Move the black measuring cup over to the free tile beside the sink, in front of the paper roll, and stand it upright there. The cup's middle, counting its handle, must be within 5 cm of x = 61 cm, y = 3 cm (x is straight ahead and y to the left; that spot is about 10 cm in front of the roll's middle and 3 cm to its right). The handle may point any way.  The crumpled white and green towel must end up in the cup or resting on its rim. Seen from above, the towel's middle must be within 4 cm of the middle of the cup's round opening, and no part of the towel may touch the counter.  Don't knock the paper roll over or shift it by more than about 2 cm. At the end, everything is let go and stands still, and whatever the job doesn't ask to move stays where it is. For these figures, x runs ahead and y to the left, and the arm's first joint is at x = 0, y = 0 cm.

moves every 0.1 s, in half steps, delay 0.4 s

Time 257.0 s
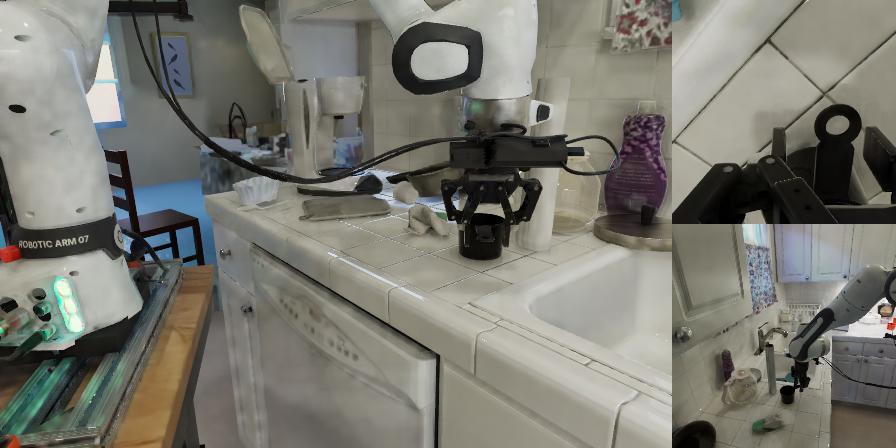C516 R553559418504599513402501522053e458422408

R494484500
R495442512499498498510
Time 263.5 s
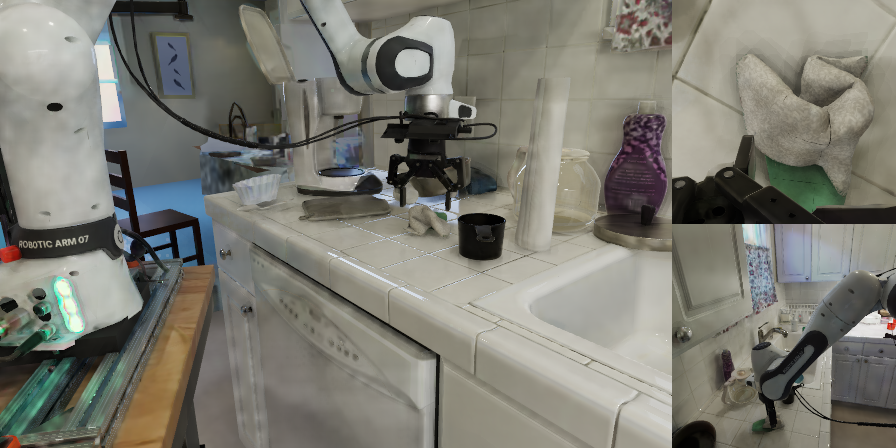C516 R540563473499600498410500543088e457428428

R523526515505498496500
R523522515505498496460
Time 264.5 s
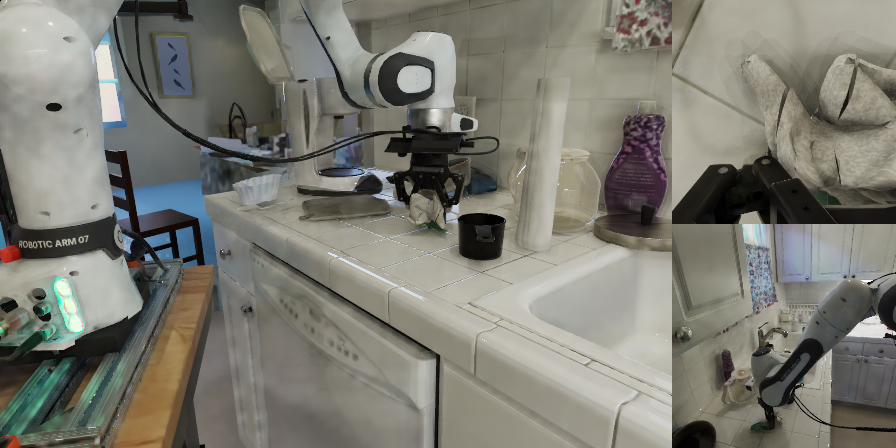C516 R542567474500600498410501543056e459430430

R507518505
R505518503
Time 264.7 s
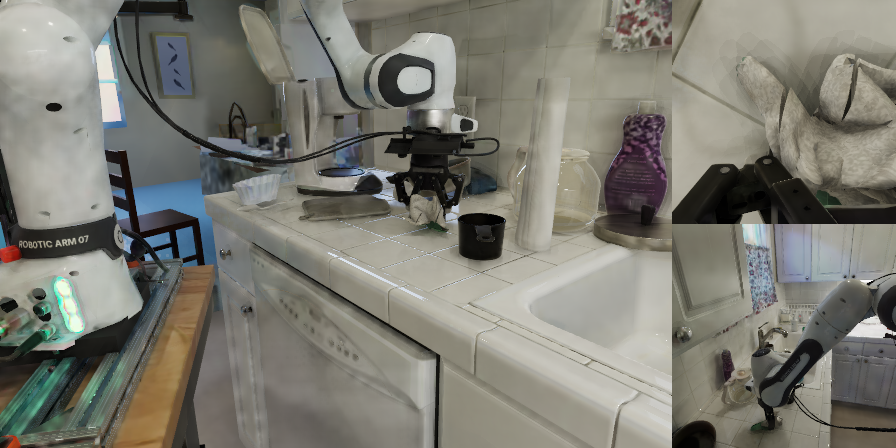C516 R542568474500600499409501542055e459431430

R505518503502500499460
R500518503501500502460
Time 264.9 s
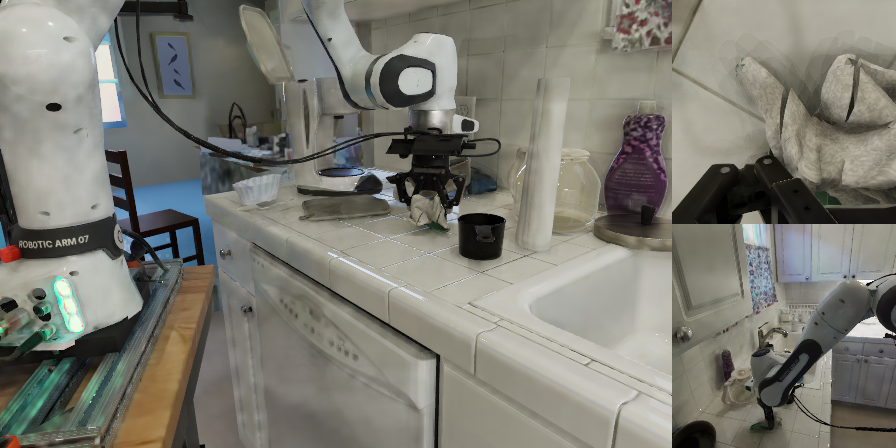C516 R543568474500600499409501542055e459431430

R494520502500500503460
R494520502500500503462
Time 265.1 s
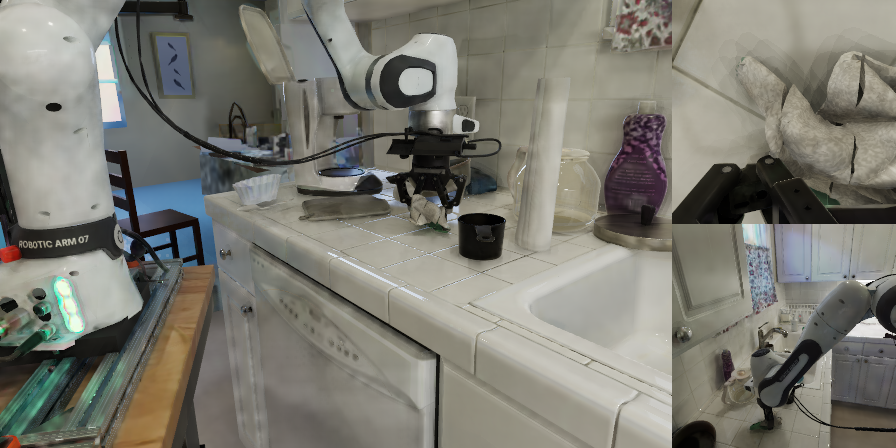C516 R543568474501600499409501542050e460431430

R493520501500500503463
R491520502500500503464
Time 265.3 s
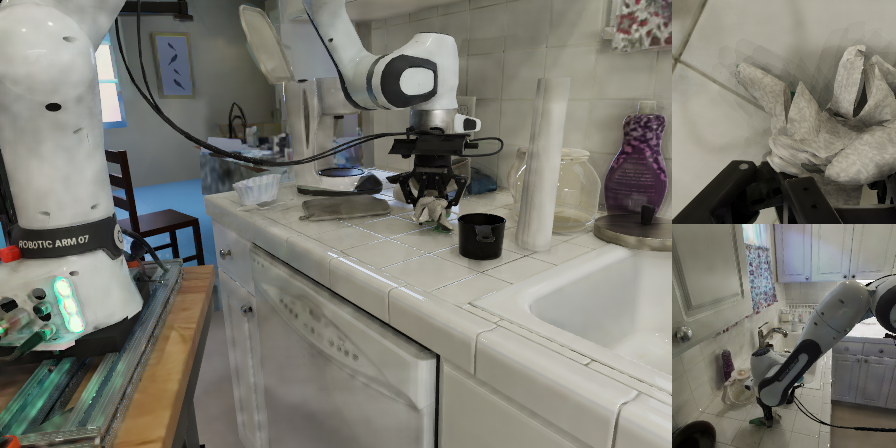C516 R544567474501600500409501542039e460431430

R491520502500500503465
R491520502
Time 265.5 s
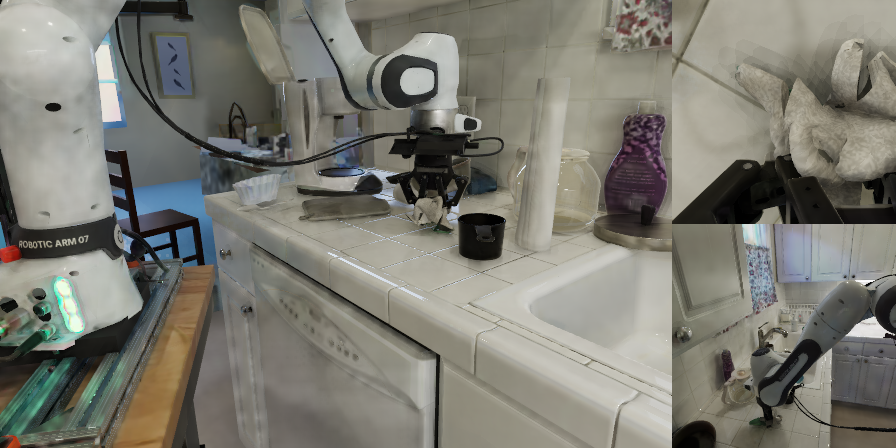C516 R545567474502600500409502542036e460431430

R491520502
R491520502
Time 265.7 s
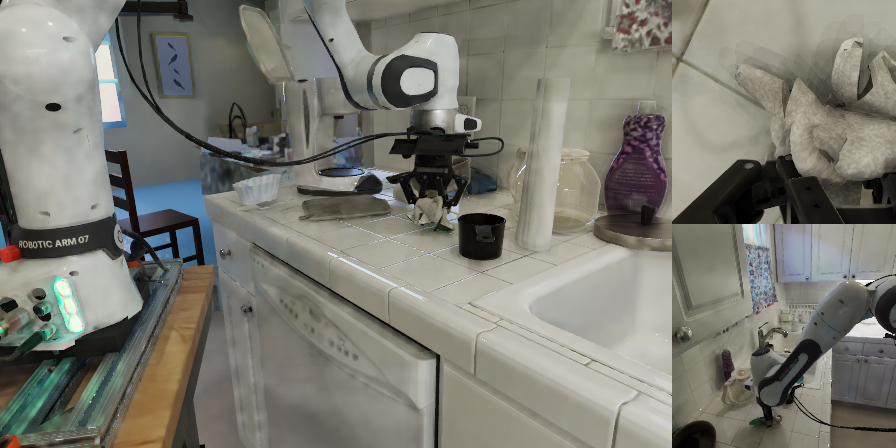C516 R545567474502600500409502542035e460431430

R491520502
R491506502
R491490502
R493460495501500502490
R495430488502500499490
R496402483503500497490
R495380475
R490370467503498497490
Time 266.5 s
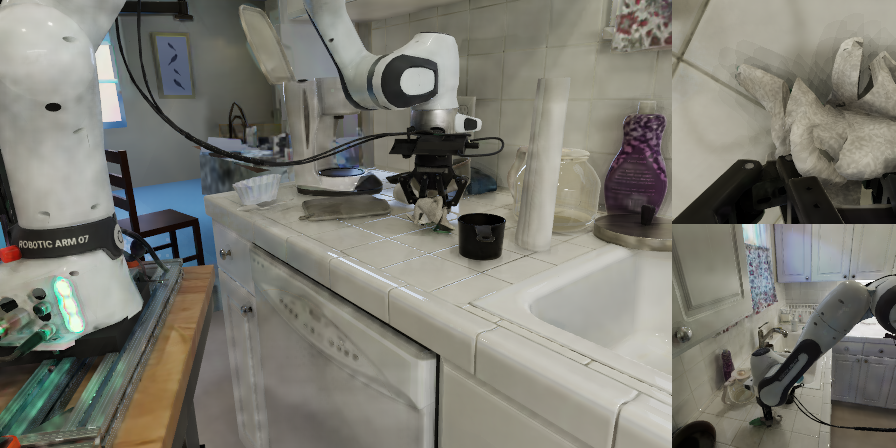C516 R545567474502600500409502542035e460431430

R486370462
R479402466
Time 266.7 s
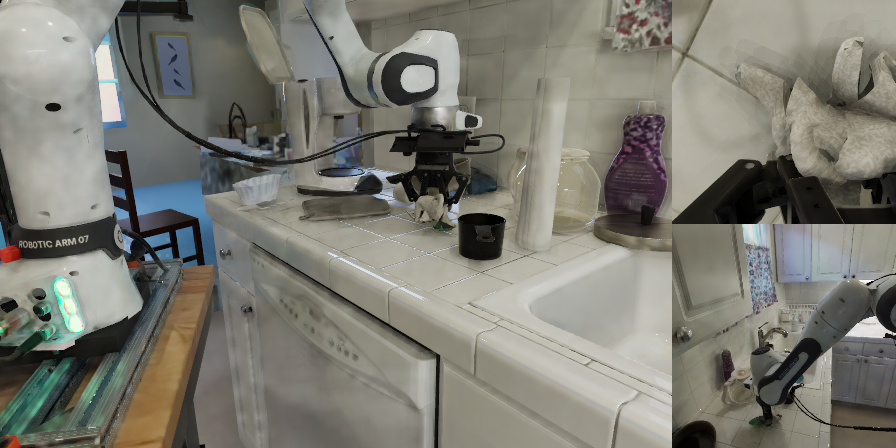C516 R546564475503600501409502542034e459430429

R475436471
R475466479
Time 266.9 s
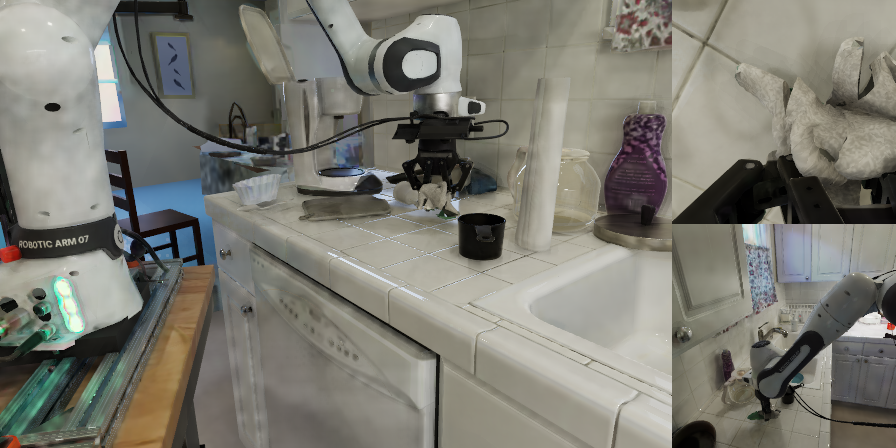C516 R548556474504600502409503542034e456427427

R477482483
R480486483
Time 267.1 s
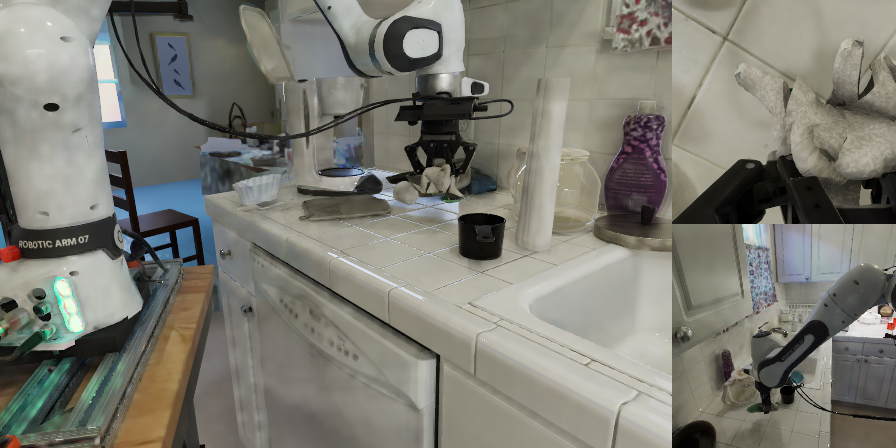C516 R548550473505600503409503542034e454424425

R486484486
R491484489
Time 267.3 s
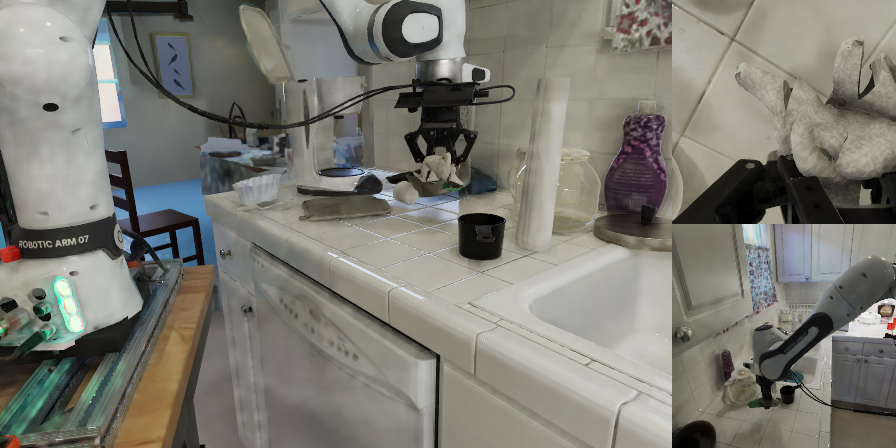C516 R548546472505600504409503542034e452422423

R495486494
R496492498
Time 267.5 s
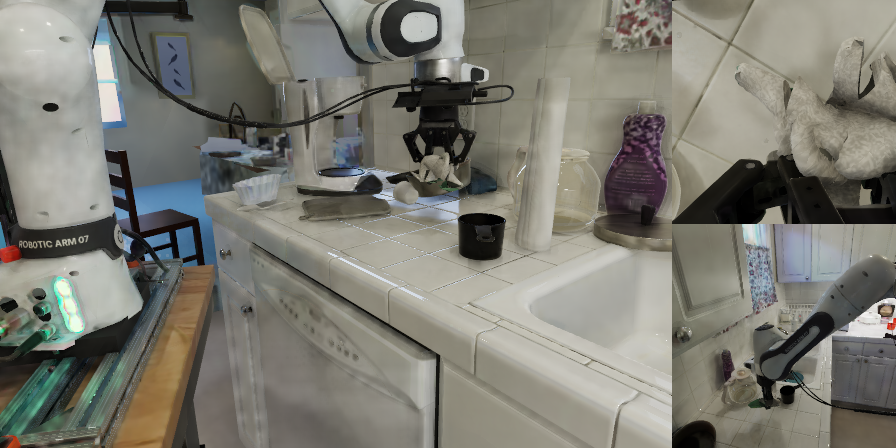C516 R547546471504600503409503542034e451421422

hold
R500504503
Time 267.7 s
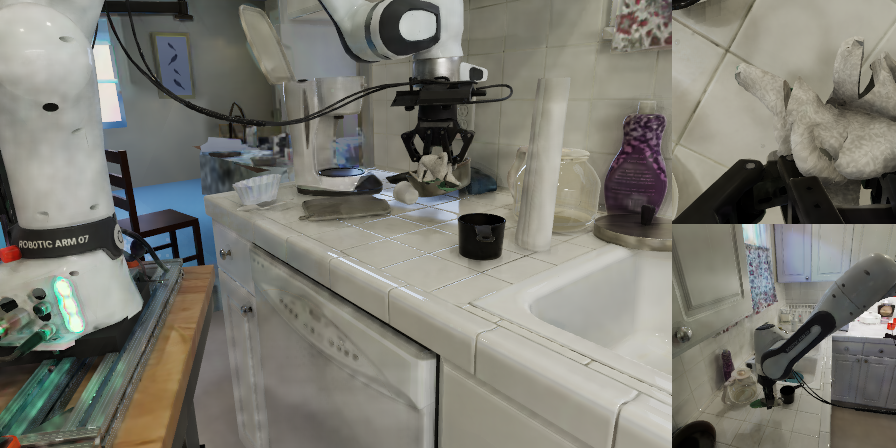C516 R546545470504600503409502542034e451421422

R503506503
R504504502
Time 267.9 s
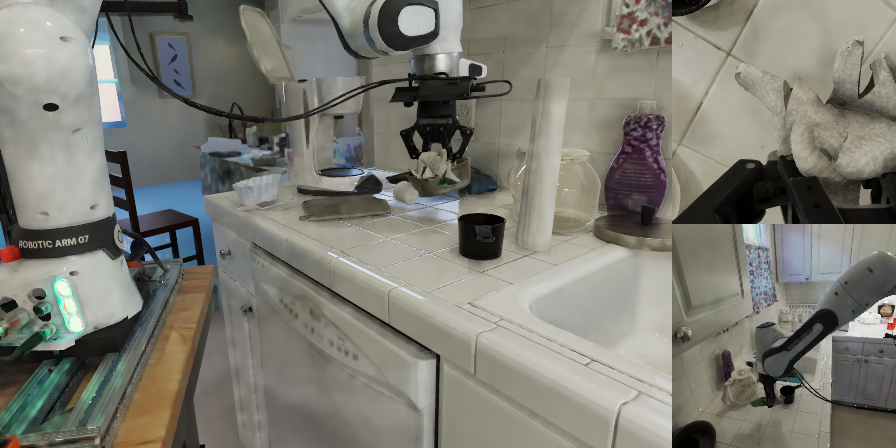C516 R545543470504600502409503542034e449420421

R507504502
R507504502
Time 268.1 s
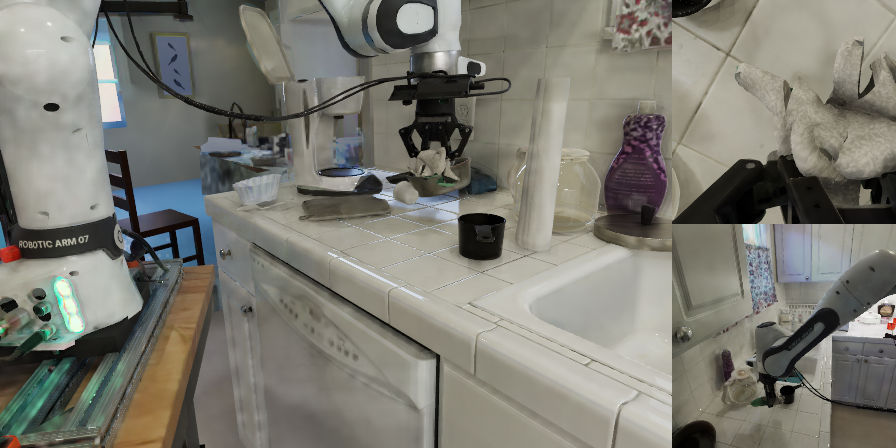C516 R545543470504600502409503541034e449420421

R507504502
R505504503
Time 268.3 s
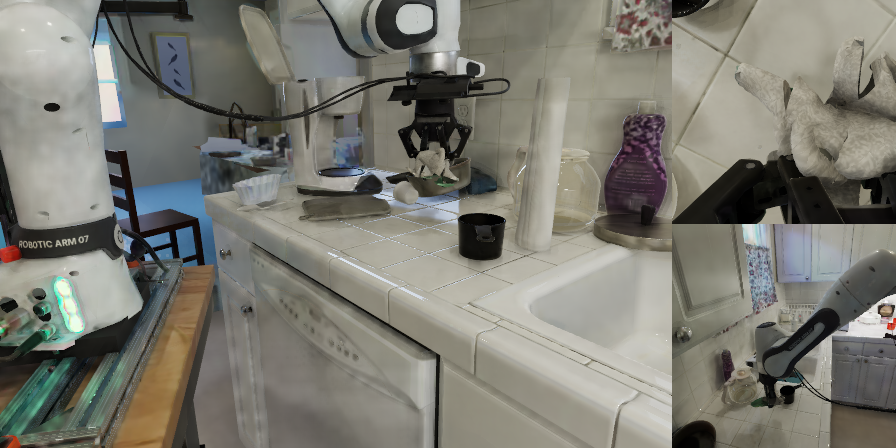C516 R545543470504600502409503541034e449420421

R505504503
R512500474500502494490
R519494445501502492490
R523490422501502486490
R521486407501500486490
R514480402503498485490
R508476404503498485490
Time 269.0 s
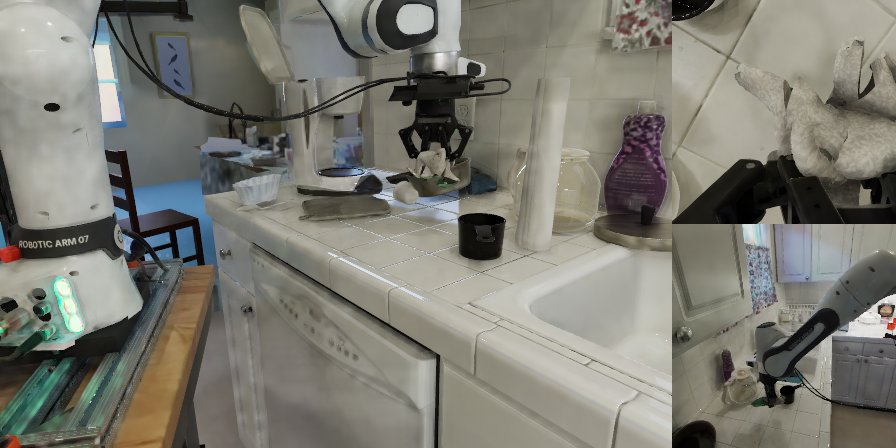C516 R545543468505600502409503542034e449420421

R508476404503496485490
R506478408503496485490
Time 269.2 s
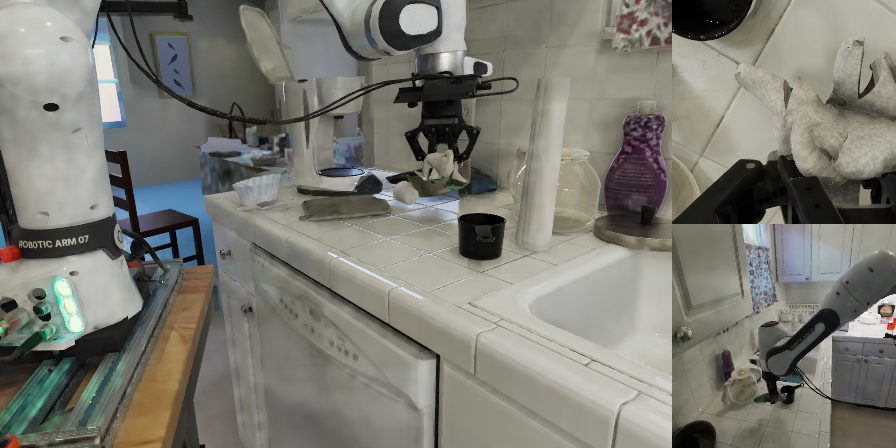C516 R548544463507600501410506543034e449419420

R507480415503496485490
R501484436502496487490
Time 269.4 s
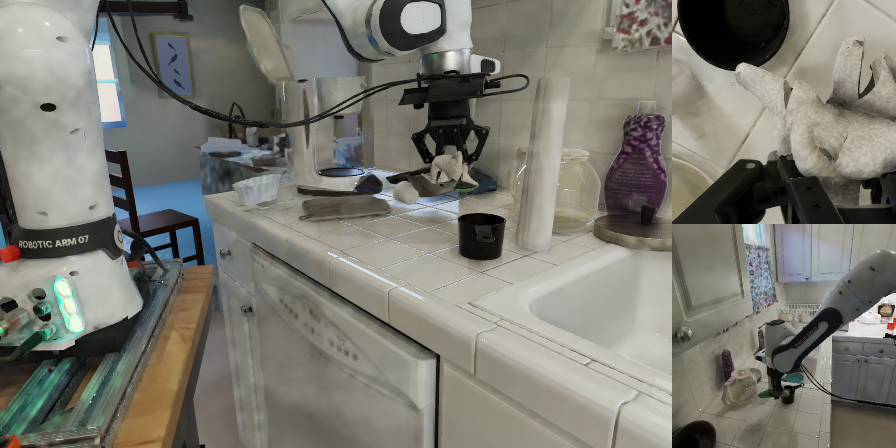C516 R551543454511599501410510543034e448418417

R501500457502496490490
R499514474502496493490
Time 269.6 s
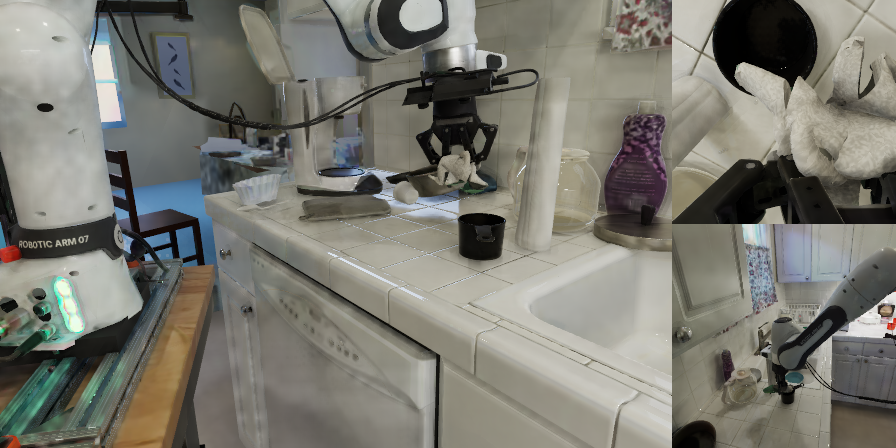C516 R552542448514599500411512543034e447417415

R501522483503496495490
R504526486503498495490
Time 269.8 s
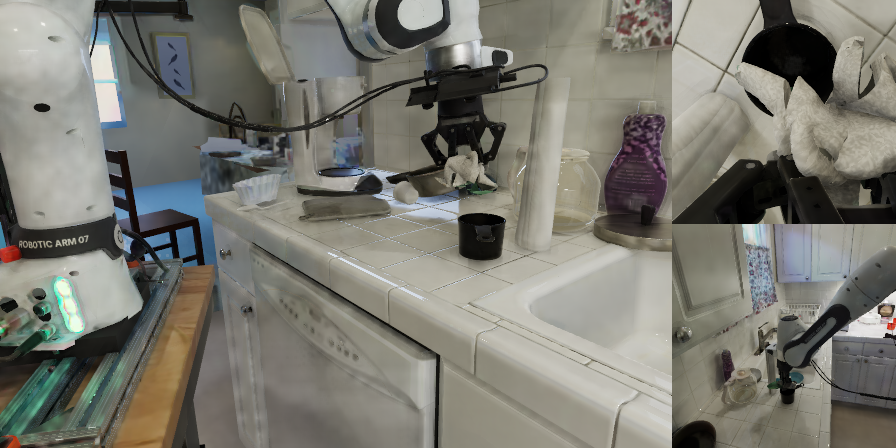C516 R554542442517599501411515543034e446416413

R508524488
R509524489
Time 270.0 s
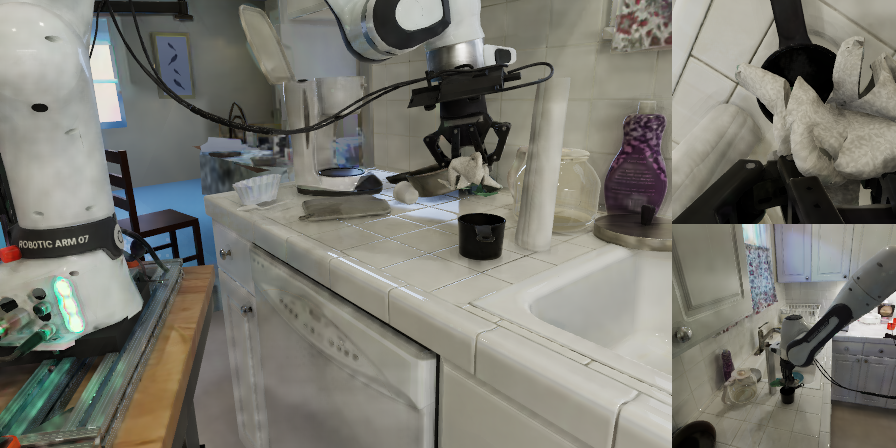C516 R554542439518598501411516543034e446415412

R509522492
R510520494
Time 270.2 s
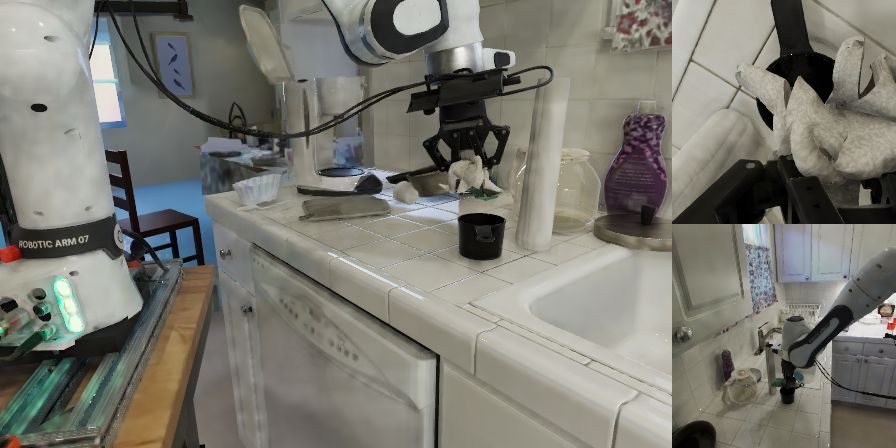C516 R554543437519598501411517542034e446415412

R510520497
R510516499505498496490
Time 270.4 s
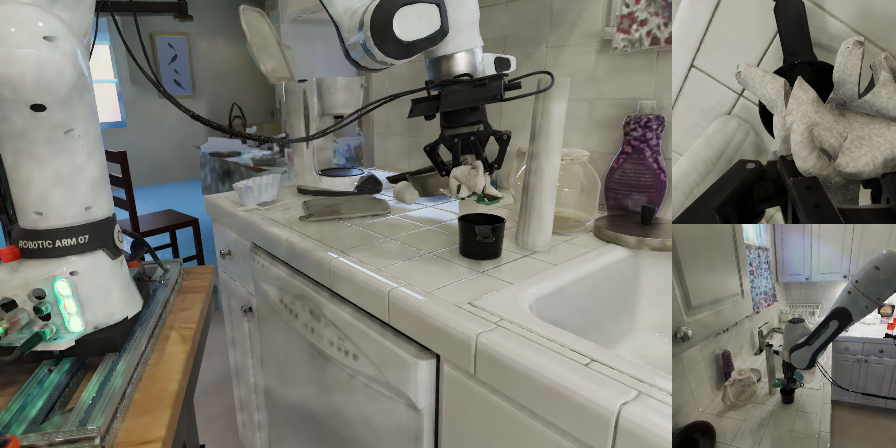C516 R554545436519598500411518542034e447416412

R507510502505498496490
R507504505506498498490
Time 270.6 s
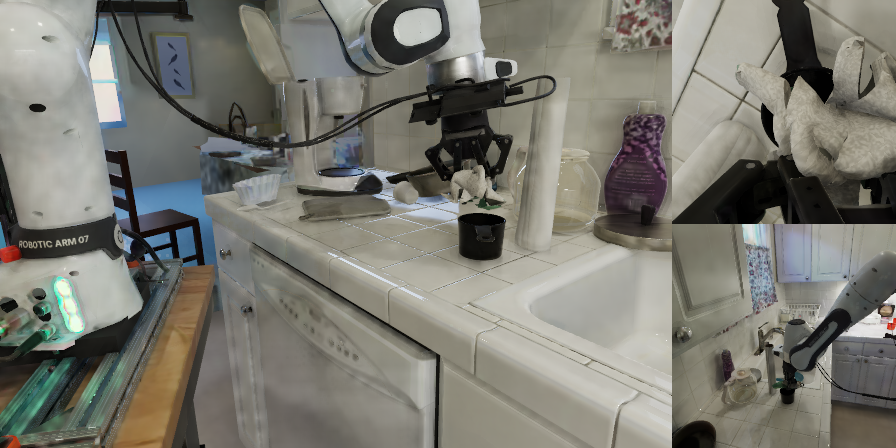C516 R554547435520598500411518542034e448417412

R507502505506500498490
R507500505506500498490
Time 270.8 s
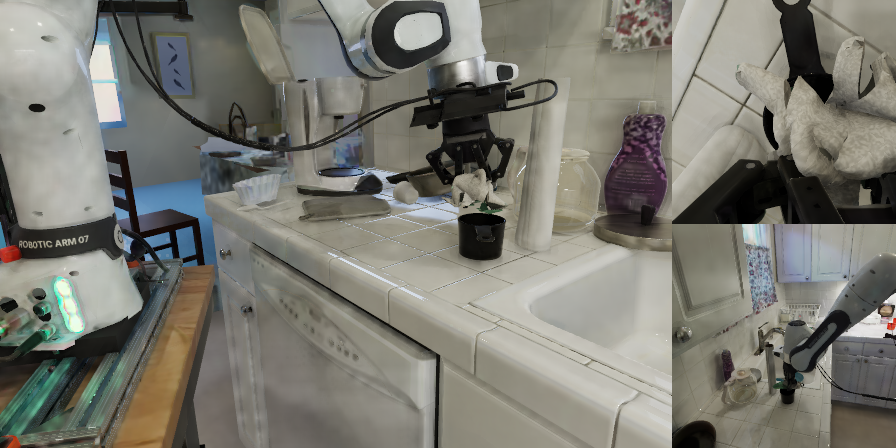C516 R555548435520598500411518542034e449417413

R505500506506500498490
R504500505
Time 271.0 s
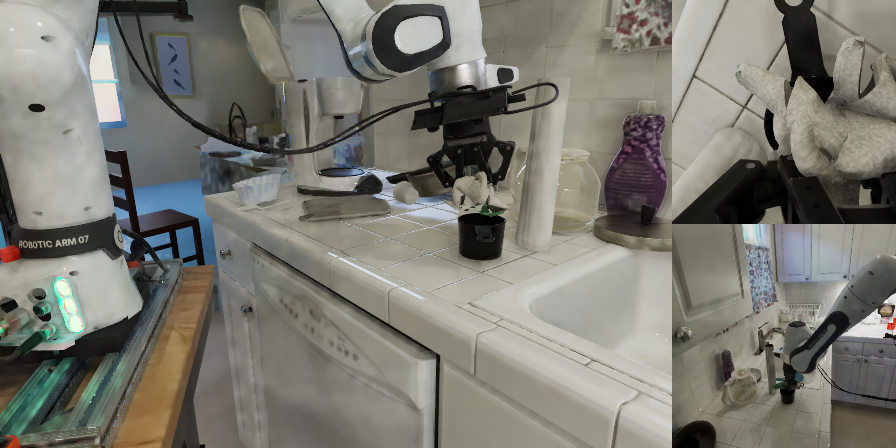C516 R555549434520598500411518542034e450417413

hold
hold
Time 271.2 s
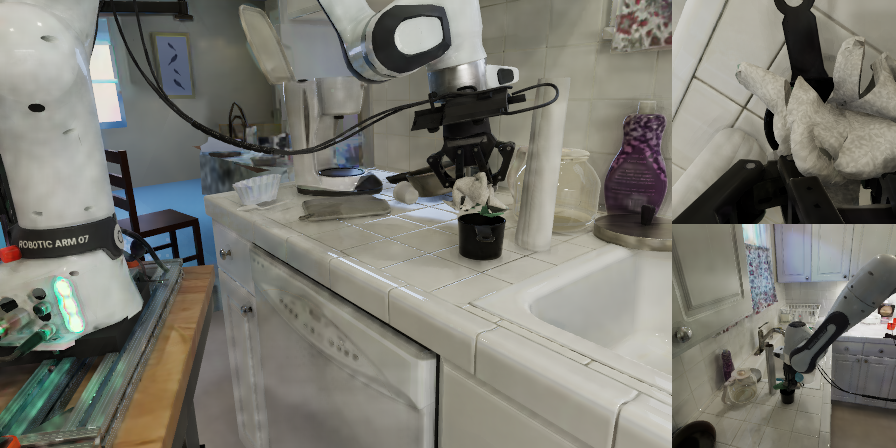C516 R555549434520598500411518542034e450417413

hold
hold
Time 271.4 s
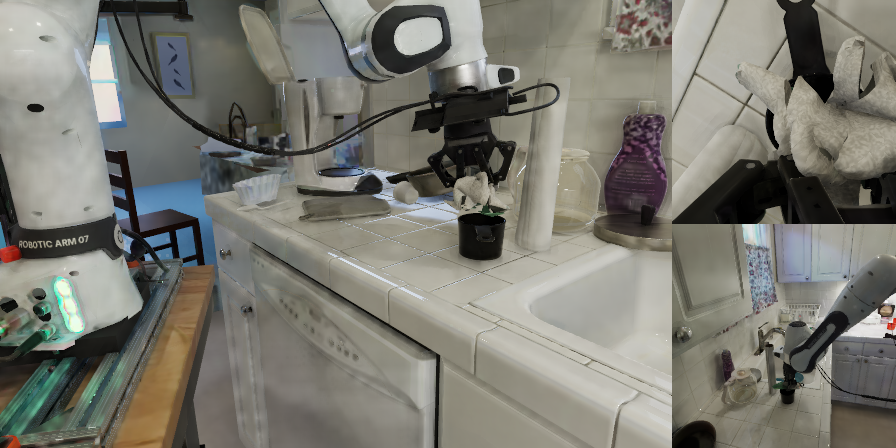C516 R556549435521598501411518542034e450417412

hold
hold
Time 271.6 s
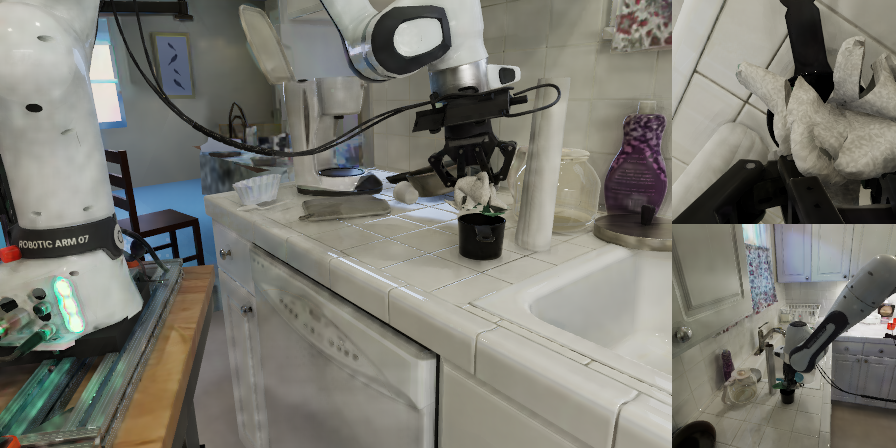C516 R556549435521598502411518542034e450418412

hold
hold
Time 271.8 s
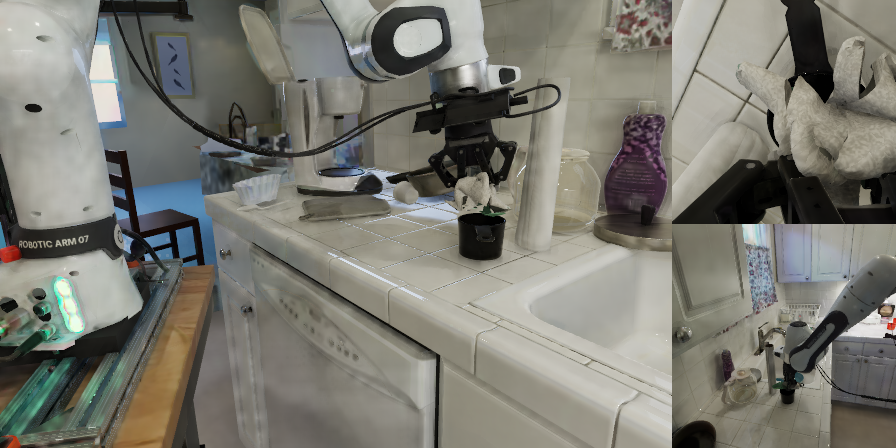C516 R556549435521598502411518542034e450418412

hold
R499500498500500500540
R499500498500500500540
R500500500500500500540
R500498500500500500540
R500498500500500500536
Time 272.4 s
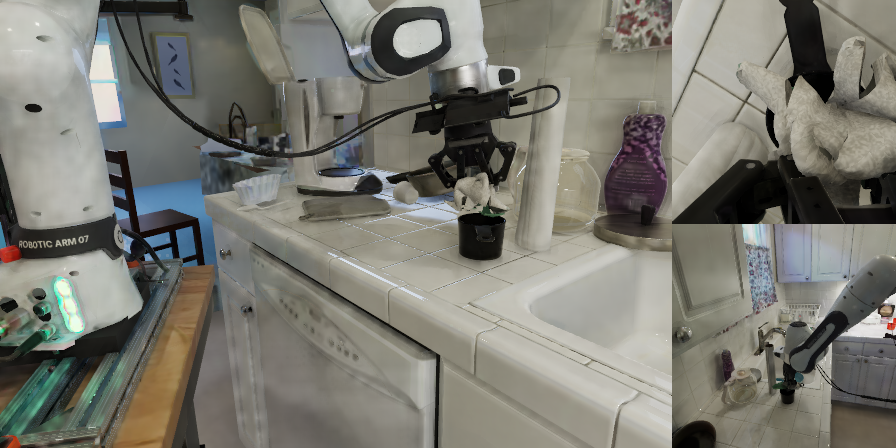C516 R556549435521598502411518542034e450418412

R500498500500500500527
R500498500500500500517
